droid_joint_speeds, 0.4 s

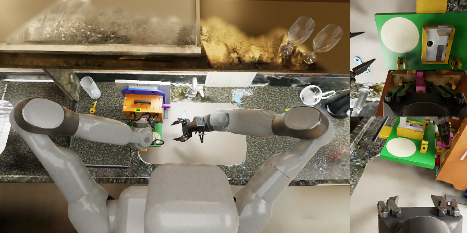R joints 54 52 -122 112 65 6 -18, 376 -7 54, 1 66 -75, 98 14 13, 73. L joints -66 -64 114 -130 22 18 48, 426 119 123, 52 0 -86, 2 100 1, 20. Camera 50 -5 1217, 33 -1 -94, 1 -100 1

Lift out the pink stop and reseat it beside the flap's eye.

[0.00, 0.00, 0.00, 0.00, 0.00, 0.00, 0.00, 0.19, 0.01, -0.01, 0.00, 0.00, 0.01, 0.01, 0.00, 0.93]
